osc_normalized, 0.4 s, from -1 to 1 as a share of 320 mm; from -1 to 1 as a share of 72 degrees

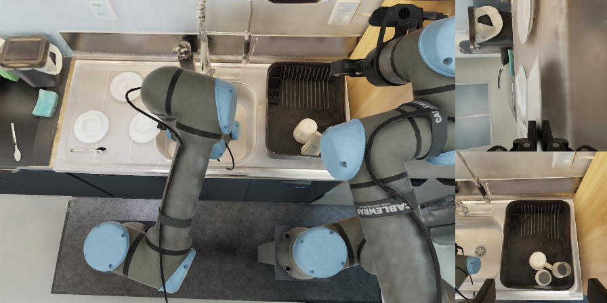R 380 -315 598, 46 1 -89, 0 -100 -1, 88. L 469 248 41, 14 96 -24, -4 -24 -97, 8. Camera -13 -42 1204, 31 2 -95, 3 -100 -1

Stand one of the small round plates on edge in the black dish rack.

[0.000, 0.000, 0.000, 0.000, 0.000, 0.000, -1.00, 0.002, 0.007, 0.056, 0.000, 0.000, 0.000, 1.00]
